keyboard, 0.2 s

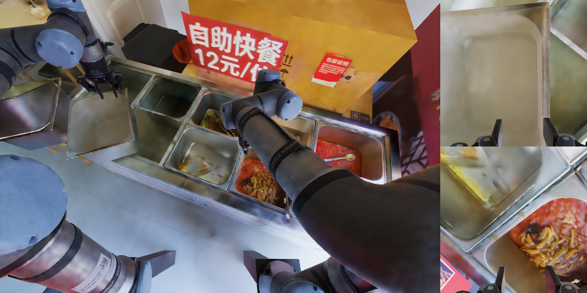R 119 681 320, -10 90 -43, 87 29 40, 45. L -448 523 492, -20 98 -7, 92 21 32, 47. Camera 788, -1 90 45, 100 1 0

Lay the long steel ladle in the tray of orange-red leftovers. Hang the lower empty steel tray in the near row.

R> d40 f7 s38 k3 e9 l4 x5 L> x1
